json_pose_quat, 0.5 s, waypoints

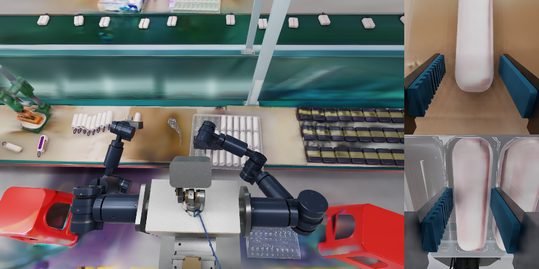R 386 -46 50, -1 0 -100, -4 -100 0, 32. L 581 430 36, 56 0 -83, 0 -100 0, 46. Camera -129 -46 1243, 47 3 -88, 3 -100 -2
{"right": {"position": [0.386, -0.046, 0.050], "rotation": [0.001, 1.000, -0.019, -0.003], "gripper": 0.032}, "left": {"position": [0.581, 0.430, 0.036], "rotation": [0.001, -0.956, 0.001, -0.293], "gripper": 0.046}}

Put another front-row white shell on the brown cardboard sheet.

{"right": {"position": [0.386, -0.046, 0.046], "rotation": [0.003, 1.000, -0.022, 0.000], "gripper": 0.006}, "left": {"position": [0.583, 0.428, 0.078], "rotation": [0.000, -0.964, 0.001, -0.265]}}
